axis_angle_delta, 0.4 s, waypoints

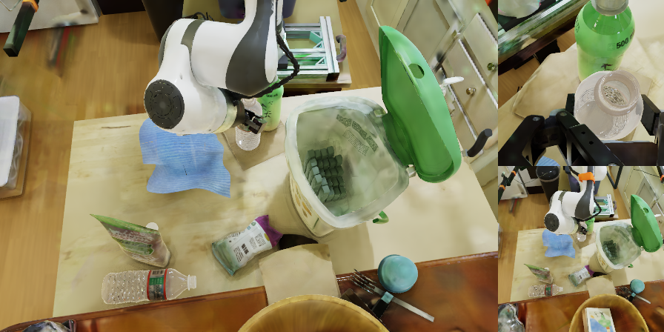R 398 -48 146, -52 35 -78, 61 79 -5, 61. Camera 881 -47 822, -45 0 -89, 1 100 -1

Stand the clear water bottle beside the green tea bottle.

position: 1.4 0.2 -0.6; rotation: 0.63 -0.58 -0.52 1.8; gripper: 6.1
